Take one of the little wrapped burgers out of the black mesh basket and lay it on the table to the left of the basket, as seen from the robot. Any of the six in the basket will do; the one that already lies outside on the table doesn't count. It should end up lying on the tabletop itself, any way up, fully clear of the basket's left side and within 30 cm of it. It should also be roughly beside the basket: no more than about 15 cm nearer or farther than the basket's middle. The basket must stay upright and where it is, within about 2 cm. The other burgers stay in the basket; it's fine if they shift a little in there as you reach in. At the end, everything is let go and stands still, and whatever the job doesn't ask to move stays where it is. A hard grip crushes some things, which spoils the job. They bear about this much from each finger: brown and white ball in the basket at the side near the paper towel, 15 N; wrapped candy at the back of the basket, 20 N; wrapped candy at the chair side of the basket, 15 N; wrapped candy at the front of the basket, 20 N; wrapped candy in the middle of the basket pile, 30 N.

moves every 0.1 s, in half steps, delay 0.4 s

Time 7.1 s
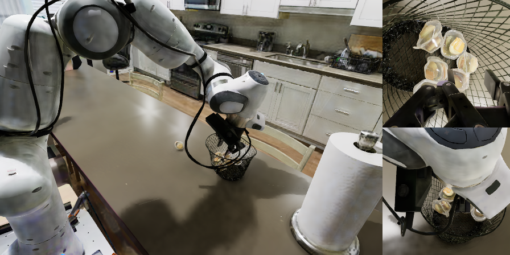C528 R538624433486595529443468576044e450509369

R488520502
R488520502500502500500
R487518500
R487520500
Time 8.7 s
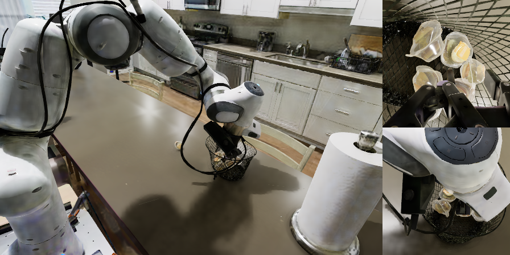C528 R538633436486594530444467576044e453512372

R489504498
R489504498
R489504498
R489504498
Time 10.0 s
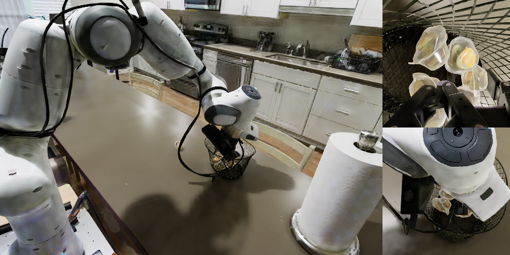C528 R536636436486594530444468576044e453513372

hold
hold
hold
hold
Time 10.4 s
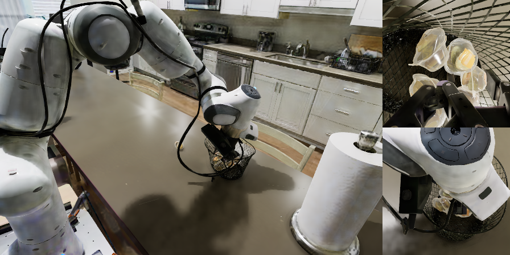C528 R536636436486594530444468576044e453512372

R500500500500500500460
R500500500500500500460
R500500500500500500460
R500500500500500500469
R500500500500500500477
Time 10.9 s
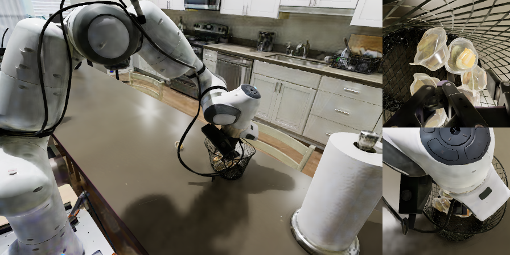C528 R536635436486594530444468576041e452512372

R500500500500500500478
R500500500500500500478
hold
hold
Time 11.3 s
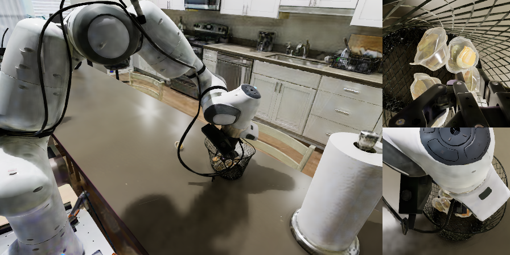C528 R536635436486594530444468576023e452512372

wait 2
R502482495
R506462487
R508432482496500499490
R508408476491498499490
R504386477478498493490
R503372480466500489490
R497368492458500485490
R492368501456500484490
R482392520458502485490
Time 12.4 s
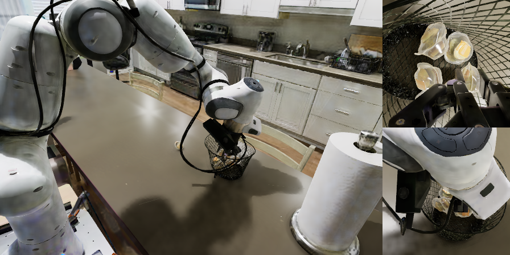C528 R538625433488595528443470576023e448509370

R476418532463504486490
R486454524473504491490
R499482509481504494490
R512496493486504497490
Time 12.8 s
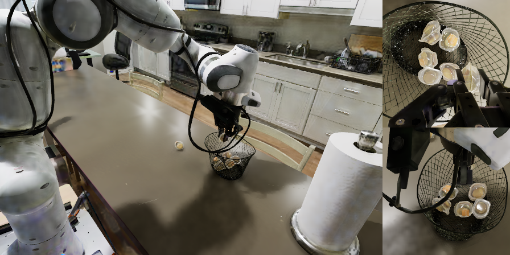C528 R535606435495599511439488579023e441504367

R519500482489506498490
R520500484490506497490
R517500487490504497490
R514500493491502499490
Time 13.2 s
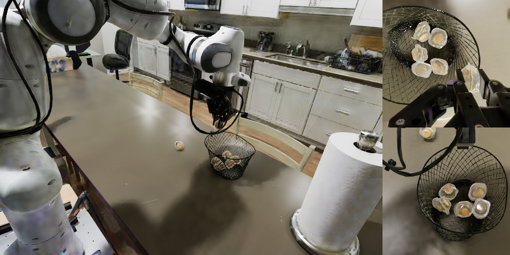C528 R531600440498600504439496579023e438503368

R512500498
R509502501
R506502504
hold
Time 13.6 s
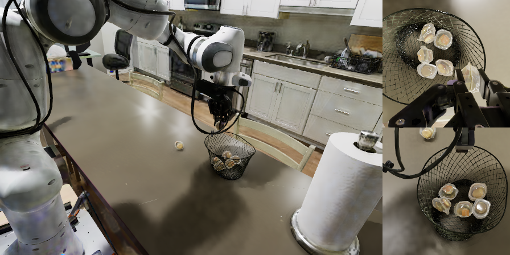C528 R532600437499600501440498580023e438503368

hold
R496498501
R496498499
R497498499
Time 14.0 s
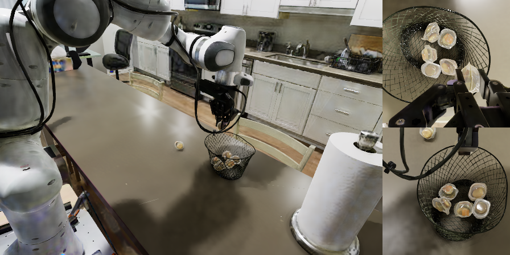C528 R534600437499600499441500580023e439504369

R497498499
R497498499
R497498499
R497498499
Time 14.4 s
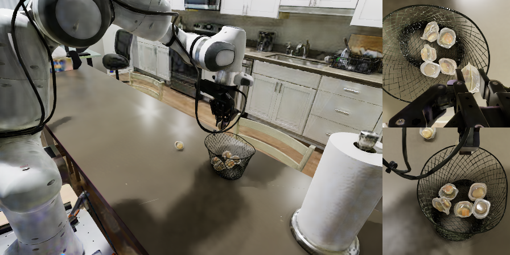C528 R534600438499600499440500580023e440504370

R497498499
R497498499
R497498499
R497498497
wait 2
R497502497
R497502497
R497504499
R497502499
hold
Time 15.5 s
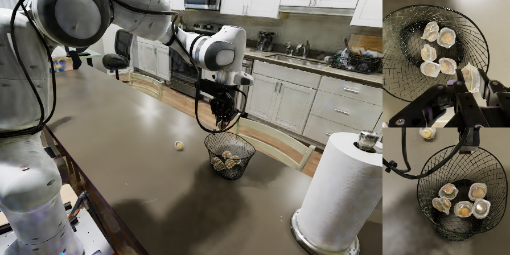C528 R534600438499600499440500580023e439504369

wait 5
R484502525
R465502549
R464502552
R456500561
R454500566
R451500571
R451510575
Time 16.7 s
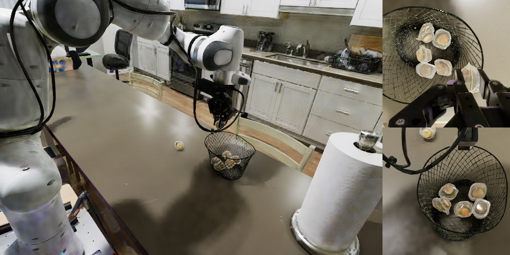C528 R531600441499600499440500580023e439504370

R452522577
R456532578
R471560566
R486584554
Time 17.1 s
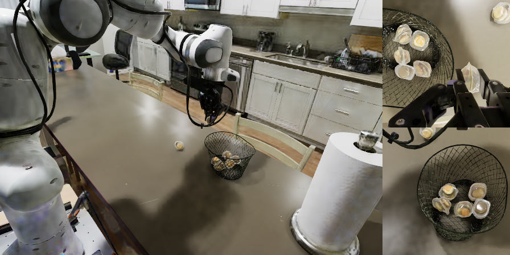C528 R521600451498600500439499579023e437504372

R496602542
R504582528
R509584520
R511580517
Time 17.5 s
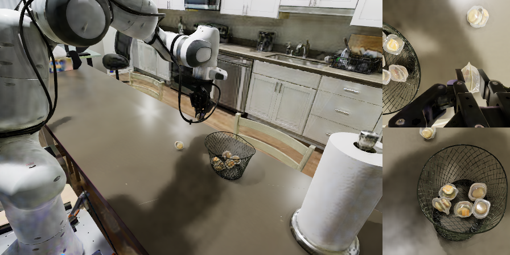C528 R513605460498600499439499579023e436505375

R512580515502504495490
R509576514
R509568512
R509558512
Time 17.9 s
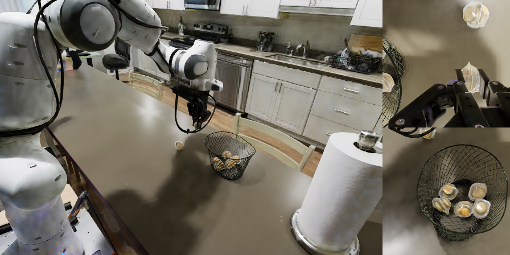C528 R512617462498600499439500579023e439508379

R509548512
R509540514
R509536514
R509532514
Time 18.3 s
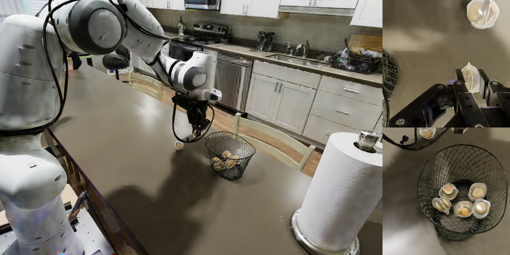C528 R512626463499600499440500580023e440510381

R509532512
R509532512
R509532512
R509526512
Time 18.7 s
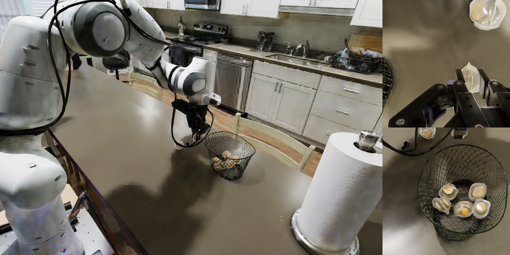C528 R512630463499600499439500580023e441511383

R509520512
R509514512
R509512512
R508512510
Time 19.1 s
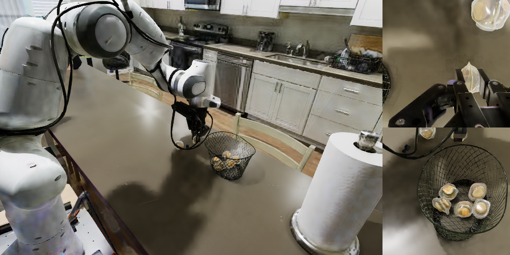C528 R512633463499600499439500580023e442512384

R505508509
R505504507
R504500505
R504498505
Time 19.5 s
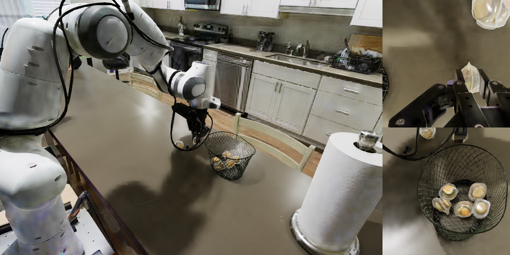C528 R513634463500600499440500580023e442513384

R503496503
R503498501
hold
hold
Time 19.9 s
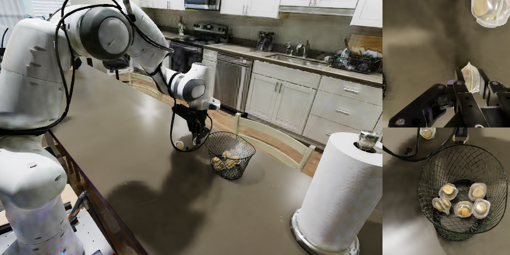C528 R513635464500600500441500580023e443513385

hold
R497500499499500503527
R498500501499500503527
R497498499499500503527
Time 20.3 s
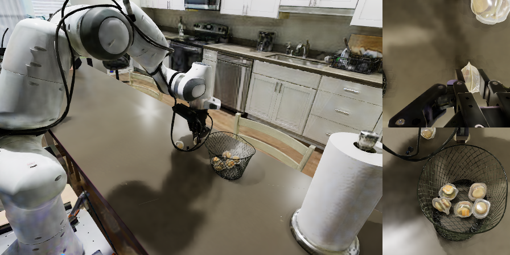C528 R514635464501600500441500580023e443514385

R497498499499500503518
R497498497499500503510
hold
hold
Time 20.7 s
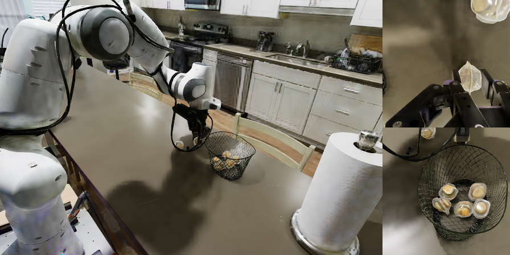C528 R514635464500600500441500581039e443514385

hold
hold
hold
hold
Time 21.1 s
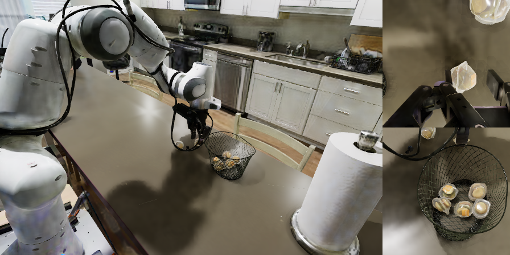C528 R514635464499600499441500581049e443514385

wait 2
R500478500
R500456500
R500426500
R499402496
R498378494
R497366491
R497368491
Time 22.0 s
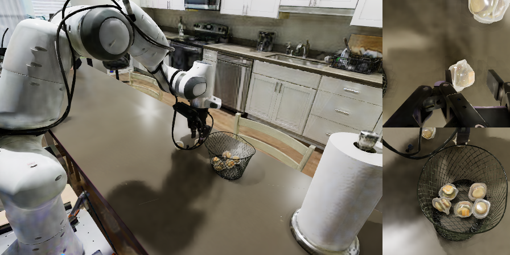C528 R514633465499600499441500581049e443513385

R496374489
R498416488
R500454489
R502486489
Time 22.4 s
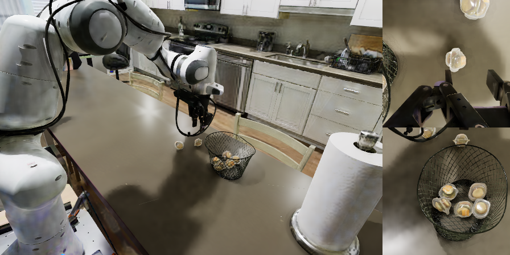C528 R514614466498600500441499581049e439509380

R503502490
R503504490
R504504492
R504504492
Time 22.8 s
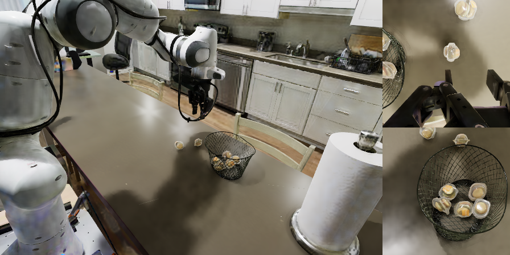C528 R513603465498600501441498581049e437507377

R504504492
R504502492
R502502495
hold
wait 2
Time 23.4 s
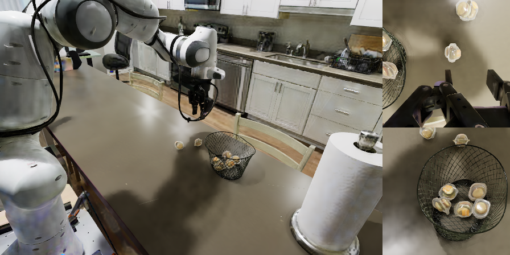C528 R513604465498600500441499580049e437507377

hold
hold
hold
hold
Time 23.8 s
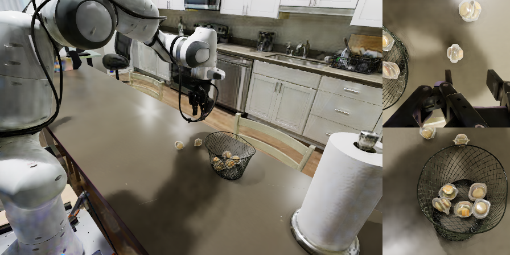C528 R514604464499600499440500580049e437507377

hold
hold
hold
hold
